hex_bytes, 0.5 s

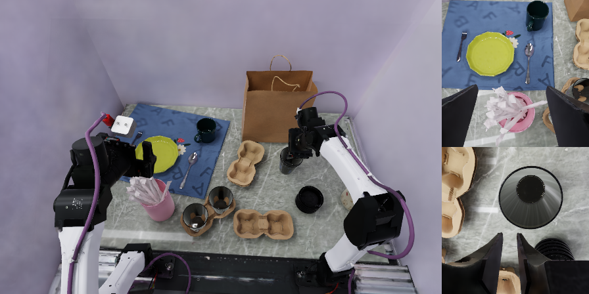R 262 774 488, -10 88 46, 99 13 -3, 20. L -230 585 370, 20 44 88, 98 -1 -22, 87. Camera 935, 0 83 56, 100 0 0

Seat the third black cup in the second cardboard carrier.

9199BC8797D2822870C48800800800800800800003
